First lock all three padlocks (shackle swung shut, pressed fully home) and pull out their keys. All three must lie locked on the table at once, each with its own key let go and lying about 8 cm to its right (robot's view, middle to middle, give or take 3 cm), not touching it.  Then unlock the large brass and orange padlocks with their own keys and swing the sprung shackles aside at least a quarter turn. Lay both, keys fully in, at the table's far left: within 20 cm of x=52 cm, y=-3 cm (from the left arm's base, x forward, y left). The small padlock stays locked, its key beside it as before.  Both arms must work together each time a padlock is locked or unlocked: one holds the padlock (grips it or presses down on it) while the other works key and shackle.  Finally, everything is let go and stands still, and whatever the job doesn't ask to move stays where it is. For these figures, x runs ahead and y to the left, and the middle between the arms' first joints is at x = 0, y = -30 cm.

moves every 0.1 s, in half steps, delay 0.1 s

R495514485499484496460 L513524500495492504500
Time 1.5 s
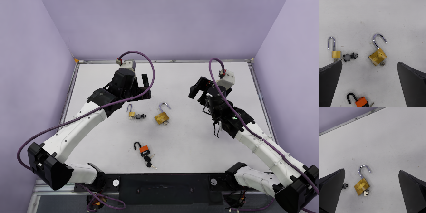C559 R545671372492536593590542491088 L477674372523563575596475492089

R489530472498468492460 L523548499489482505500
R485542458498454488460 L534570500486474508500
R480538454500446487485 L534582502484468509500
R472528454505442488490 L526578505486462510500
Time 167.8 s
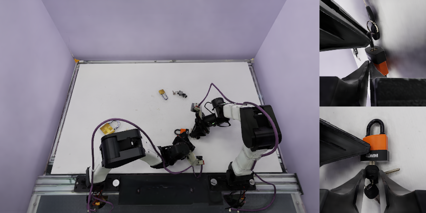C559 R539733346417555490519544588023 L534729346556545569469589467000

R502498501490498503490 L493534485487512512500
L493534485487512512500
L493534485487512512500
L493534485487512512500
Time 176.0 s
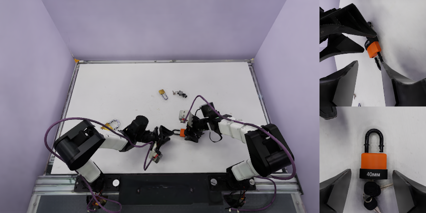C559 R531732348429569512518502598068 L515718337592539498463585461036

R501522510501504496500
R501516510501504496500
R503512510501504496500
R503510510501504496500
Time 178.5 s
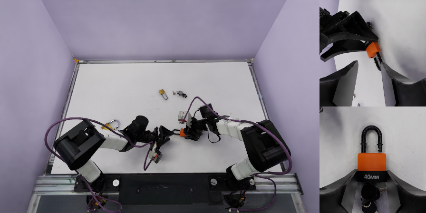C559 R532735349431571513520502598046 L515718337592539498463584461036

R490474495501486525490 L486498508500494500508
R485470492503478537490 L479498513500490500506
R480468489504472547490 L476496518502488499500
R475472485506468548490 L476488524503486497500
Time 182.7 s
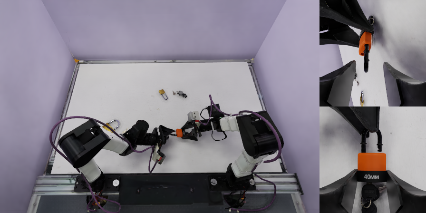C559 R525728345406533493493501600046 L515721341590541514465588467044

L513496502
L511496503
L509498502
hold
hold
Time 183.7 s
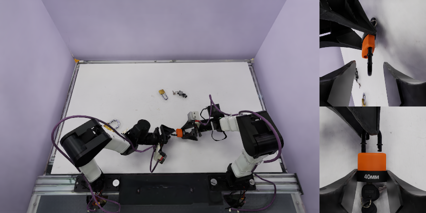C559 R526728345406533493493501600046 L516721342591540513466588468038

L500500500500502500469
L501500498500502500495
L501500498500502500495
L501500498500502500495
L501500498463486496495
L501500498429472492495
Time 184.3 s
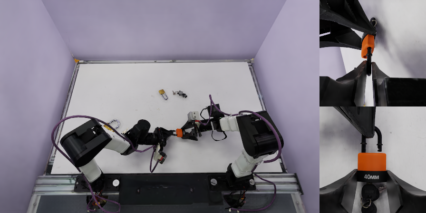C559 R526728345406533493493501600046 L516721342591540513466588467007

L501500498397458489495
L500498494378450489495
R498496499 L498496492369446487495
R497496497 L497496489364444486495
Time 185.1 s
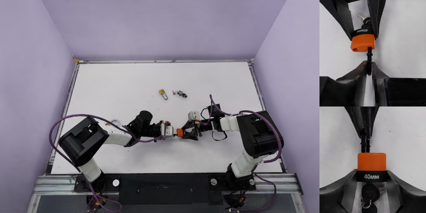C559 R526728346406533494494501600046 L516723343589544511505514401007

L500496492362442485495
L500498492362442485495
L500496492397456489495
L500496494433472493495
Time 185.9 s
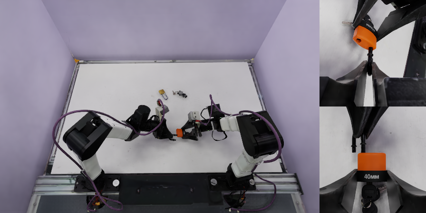C559 R526728345406532493493501600046 L515724342590544508536439429007

L501498496
hold
hold
hold
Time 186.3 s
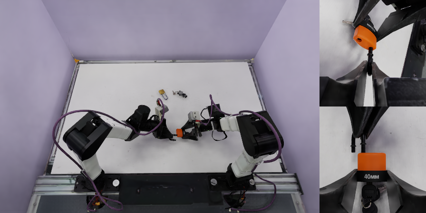C559 R526728345406532493493501600046 L515724342590544508537437432007

hold
hold
hold
hold
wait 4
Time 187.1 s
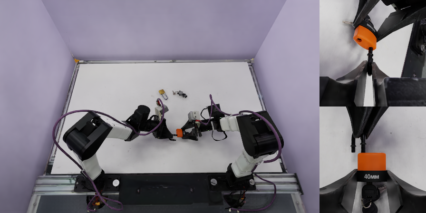C559 R526728345406532493493502600046 L515724342590543508537437432007

hold
hold
L498502494499504502525
L497506490499506502525
L478500482495508504522
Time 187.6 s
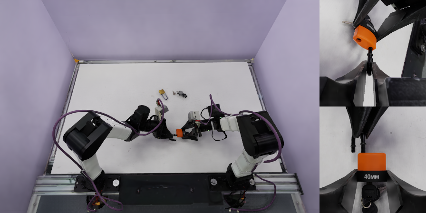C559 R526728345406534494494502600046 L515724342590543507536436432018

R497494497 L456498480495506506500
R494492495502496506490 L443486490499500504500
R494492495501496504490 L435472501501494504500
R497492497501496504490 L442472509504490507513
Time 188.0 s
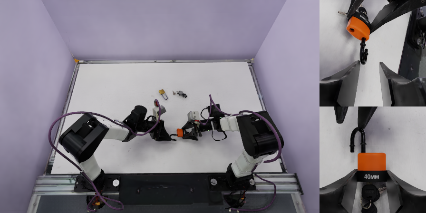C559 R526729346407535495495502600046 L511722340591541505533436431030

R497492497501496504490 L448484507503490511513
R497492497501496504490 L450502500501490518510
R496494495 L449512497500488521500
R478496517498500499490 L449514498500486521500
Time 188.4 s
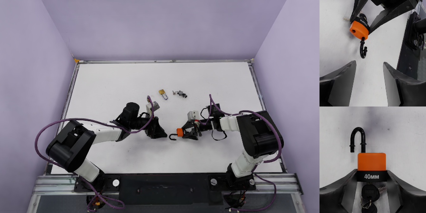C559 R526729346407535495495501600046 L506714342591539510534440428043

R461496543496504493490 L450516500500484521500
R444498565496508487490 L454516506500484521500
R458508556495510485490 L462522505498486520500
R463518559494516481490 L462524505496486520500
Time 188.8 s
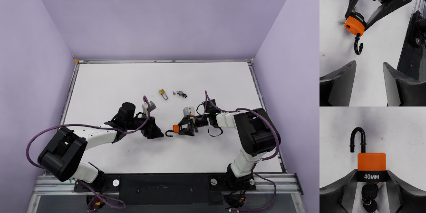C559 R520726351407536493493501600046 L502712342590541514538443427043

R465522565491518478490 L460522506498486521500
R453522579493520475490 L456518505498484521500
R463518563494516479490 L462516505499486519500
R465520558493520477490 L460518506499486519500
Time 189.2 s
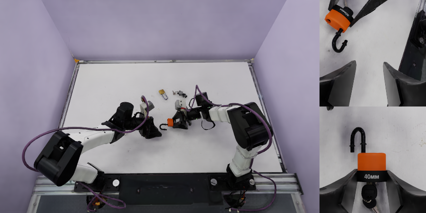C559 R513726361409542496497502600046 L499711342588544517541446427043

R465526558489522476490 L459522504498484520500
R452528571489522472490 L454520506498484521500
R465526556491518478490 L459520504497486518500
R464524555493522477490 L459520504498486520500
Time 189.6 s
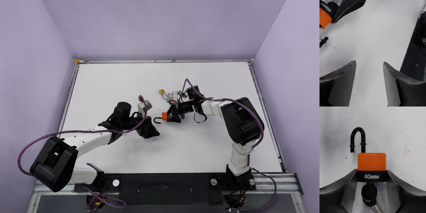C559 R506727370412548499502504600046 L496710343587545521545449427043

R464524553491524478490 L459522504498486520500
R447524566493526475490 L455520503498484521500
R457522552494522481490 L459520504499486517500
R456520549494524481490 L459520504499486517500
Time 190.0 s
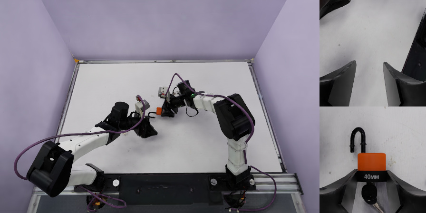C559 R499727378416554503508506600046 L494708343585547525548452427043

R456522547494528481490 L459524502498486520500
R439520560496530478490 L454526501498484521500
R424516560499532482490 L452524502498484521500
R421514557499534482490 L451524504500482521500
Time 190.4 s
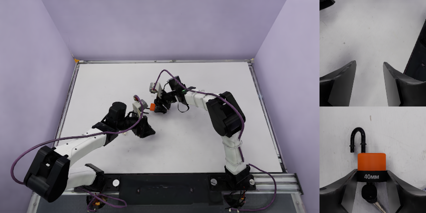C559 R490728384420559508515507599046 L491707344583548529551455427043

R424514554499536484490 L451528504498482521500
R452516543500532485490 L456530501496486520500
R451514540500534487490 L456530501496486520500
R447512539500536487490 L456530501496486520500
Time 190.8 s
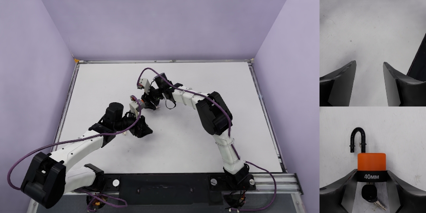C559 R478728389424563514524507597046 L488707345581549533555459427043

R427508549505538488490 L452530502498484520500
R441508539506532492490 L458528500497486518500
R441508534506532492490 L456530501497486518500
R442510536503536491490 L456532501498486520500
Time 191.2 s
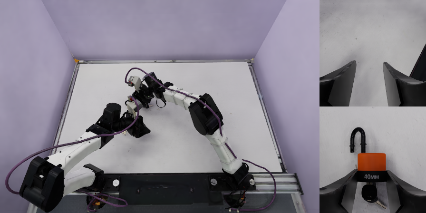C559 R467728393427565521533506594046 L485707345578550537558462428043

R430504552506540492490 L454532499498484520500
R435512540507536494490 L448534501498482521500
R451526519504530493490 L444536502501482523500
R475536506502524491490 L439540504501480523500
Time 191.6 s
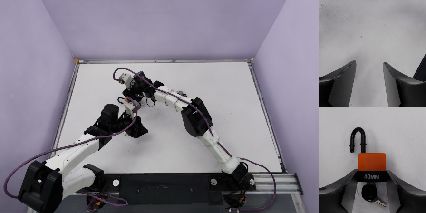C559 R456728397430566528542505591046 L481707346576551541562466429043

R487538506504520493490 L438544502501480523500
R493530512507518496490 L437548500501480523500
R494520516508518498490 L438548502501480525500
R495516518508516500490 L438550502501480525500
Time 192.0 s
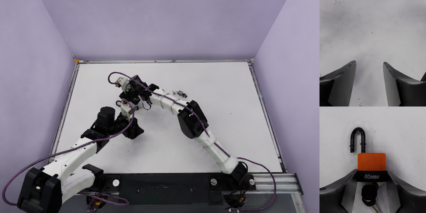C559 R454732394434569529545505589046 L476709346571552548567471432043

R495516518508514500490 L439548504503480524500
R495514518508514500490 L439550504502480522500
R495514518508512500490 L439550506504480522500
R495514518508512500490 L440548510506482521500
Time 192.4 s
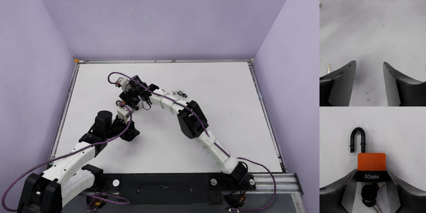C559 R454733395434569530546505589046 L470714346565555553572477435043

R494514516508512500490 L443544511508482521500
R494510516509512502523 L443542513508482521500
R496506514509510502523 L444540515510482520500
R498504509506506500523 L444540515510482520500
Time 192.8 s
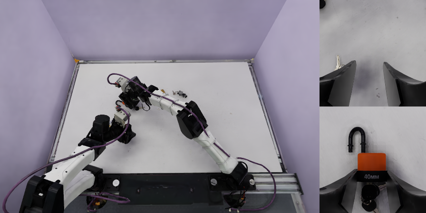C559 R453734396435568533548504588056 L464720346559556558577483438043

R506506505 L443540513510480520500
R514490498 L443538513512480519500
R517478493 L444536515512482519500
R516476491 L452526514510484518500
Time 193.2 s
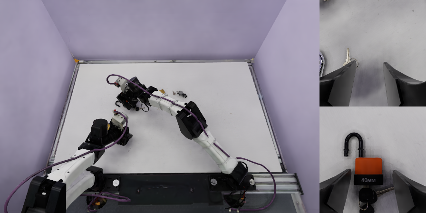C559 R452734397435566537550501586068 L459725347553556563581489442043

R516464491496500495500 L460520514507486517500
R518452490496500495500 L466518510505488515500
R516444491496500495500 L466522506502488514500
R512432492497498497500 L466526504500488513500
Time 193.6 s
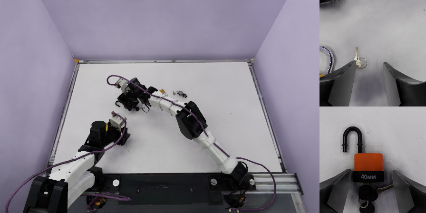C559 R454736396437569536551502586068 L456726348549554568583495444043

R511422495499498498500 L467524502498488513500
R509420495 L468524503497488511500
R511428495499498498500 L470522503499488511500
R511428495 L469524501497488511500
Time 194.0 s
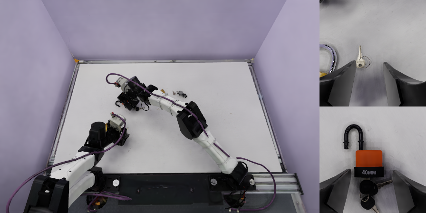C559 R455733395439571534551502586068 L455727349548554569583497445043

R506426498 L473520500497490511500
R506438498 L475516501497490511500
R507448496 L475516501497490509500
R506448498 L475518499495490510500
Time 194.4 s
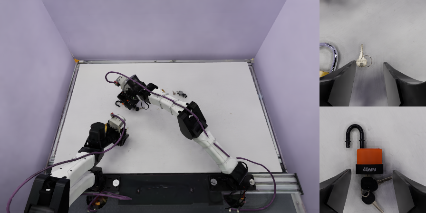C559 R455731395439572534551502586068 L454728349547554570584498445043

R504446499 L477518499495490510500
R504444499 L480518498495492510500
R502446499 L486516494493494506500
R501452502 L491514492495496504500
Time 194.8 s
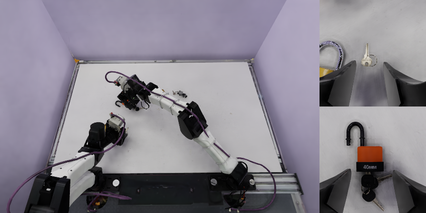C559 R456730395440573533551502586068 L452728350543555572586501448043

R499466502 L496512493494498502500
R501490502 L498508494
R504512501
R504524499
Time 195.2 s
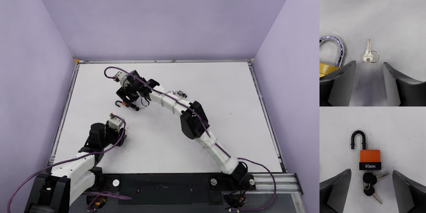C559 R455721395438570536551501586068 L450730349541557571586501450043

R504522501 L502496501
R504522499 L502496501
R502522499 L502494501
R502520499 L503494503
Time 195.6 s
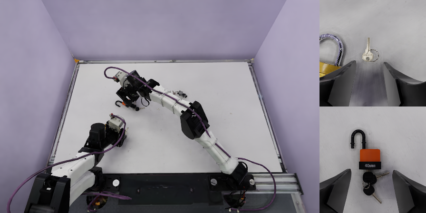C559 R455722395438570535551501586068 L450730349541558571586501450043

R501520498 L502494501
R502520499 L503494503
R501520498 L503494503
R501520498 L503496503
R499518498 L503496503
R499518498 L503496503
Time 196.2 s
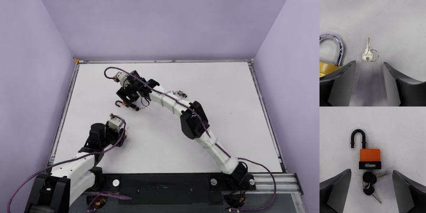C559 R455722395438570535550501586068 L450730349541558571586501450043

R500514500 L503496503
R500510500 L502496501
R500506500 L502496501
L502496501
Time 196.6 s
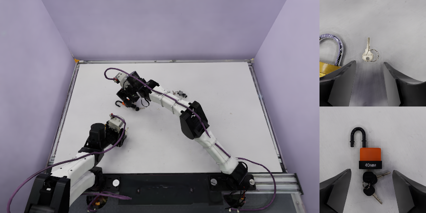C559 R455724395439571534550501586068 L450730349541558571586501450043

L502496501
L502496501
R498496501 L502496501
L502496501
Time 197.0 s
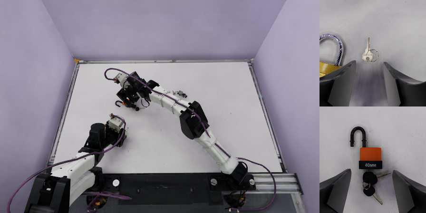C559 R455724395439571534550502586068 L450730349541558571586501450043

L505504509
L506512513
L507516517
L510516518
L508506519506500498500
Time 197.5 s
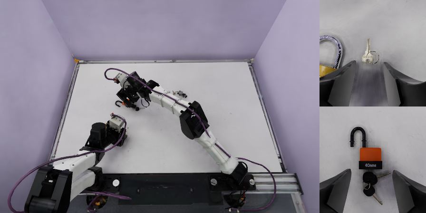C559 R455724395439571534550502586068 L451733349541559569586500449043

L504500520510500499500
L500506515506498500500
L498514509
L499512502
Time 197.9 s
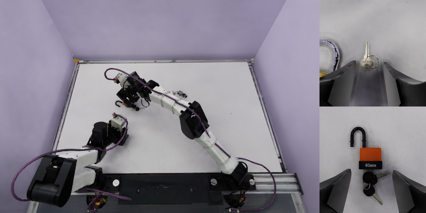C559 R455724395439571534550502586068 L452734351542558570585500448043

L496510499
L496512493
L495512491
L495512491
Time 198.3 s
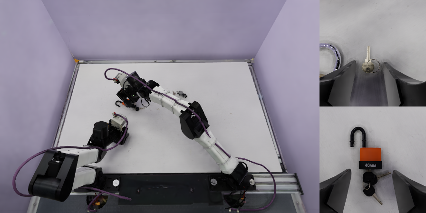C559 R455724395439571534550502586068 L453733353543556571585501448043

L493514492
L493512492
L494510493
L493510492
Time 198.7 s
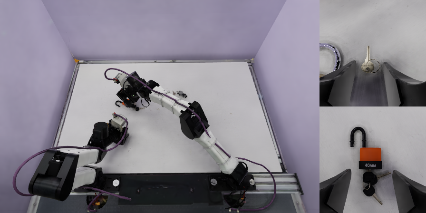C559 R455724395439571534550502586069 L453734353543556571585501448043

L494510493
L496510493
L496510493
L498510492
L498510492
L498510492
L498510492
L498510492
L498510492
L498508492496500501460
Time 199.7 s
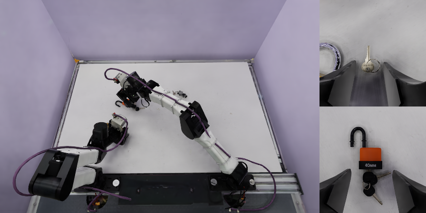C559 R455724395439571534550502586069 L453734352542555572586501448043

L498508492496500501460
L498510492496500501469
L498510492496500501472
L498508492496500501472
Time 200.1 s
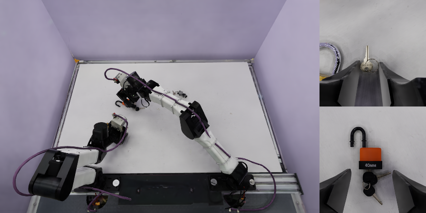C559 R455724395439571534550502586069 L452734352542555572586501448029

L498508494496500501472
L498486494
L498464494
R501468496504498499500 L489452491496502501490
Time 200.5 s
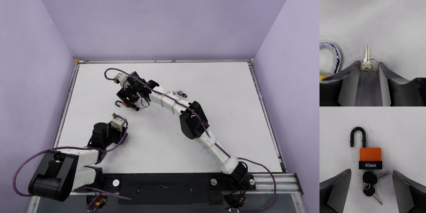C559 R455724395439571534550502586069 L452734352542556572586501449029

R500438492506494498500 L485442498500506500490
R501418489508494498500 L486436508506508498490
R494428479520482496500 L474438512510514497490
R489466462529472491500 L467440508513520496490
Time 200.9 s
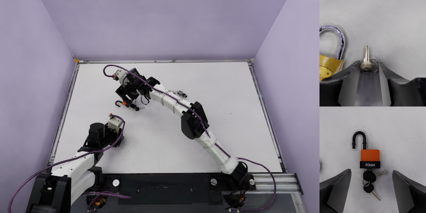C559 R455716395437569536549500587069 L447732347538563568587500451029

R483502444536464487500 L458442506518526497490
R467490445544458493500 L457440504520530498490
R452462458555456502500 L462440505525536499490
R449446469559456507500 L462438505525538499490
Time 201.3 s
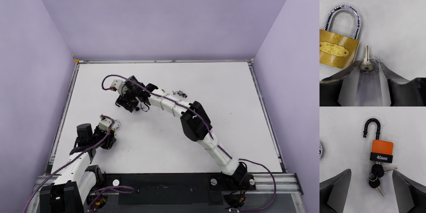C559 R455724387439573531534489593069 L437732343539566565587497451029

R455444474561456507500 L460440506527540500490
R457448473558456506500 L457444504527540500490
R455454470558456506460 L455448503528540502490
R456460465557456504460 L449448505530538503490
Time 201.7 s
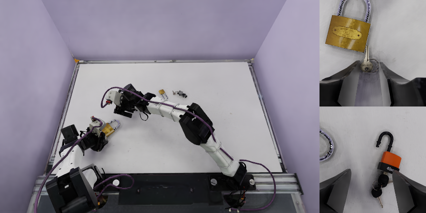C559 R450724381432566532513468594064 L429730340545566561583496444029

R457462461557456502460 L443448506533536505490
R457460461557456502469 L441450505533534505490
R459456462555456502473 L441454505531534507490
R461456461555456502488 L439456506531532507490
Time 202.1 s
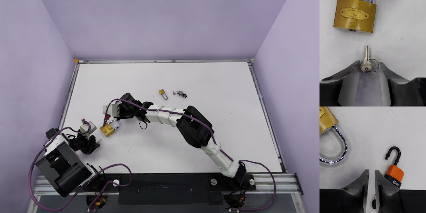C559 R445727375427562530493450586006 L419729336552565555576494435029

R461456460554456500500 L455478516531526507490
R460458458554454500500 L467500522527520507490
R461462453554454498500 L489506533525512507490
R462466449552454499500 L496500543523506508490
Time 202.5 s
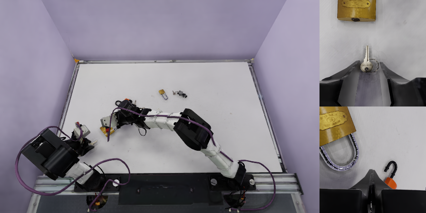C559 R440728370424558528475433570000 L415730334559562551568497427029

R464472448551454497500 L498494551524502510490
R463474446549452496500 L502488556521500508490
R471472459537464499500 L491480553521496506490
R473480460533466498500 L483476549522492504490
